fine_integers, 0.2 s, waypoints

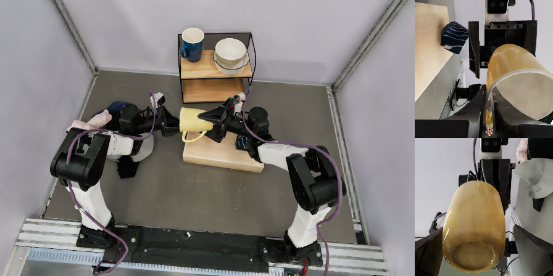R 363 18 214, 33 94 -2, -3 -1 -100, 87. L 364 78 185, 32 -95 -1, 3 0 100, 7. Camera -83 -14 921, 48 1 -88, 7 -100 2
36258,1799,21420,-15660,2870,-2501,8669,36448,7753,18499,15559,2832,2363,688

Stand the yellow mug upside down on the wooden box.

37695,2235,21932,-15590,3169,-2948,8704,36463,7763,18498,15557,2852,2382,0
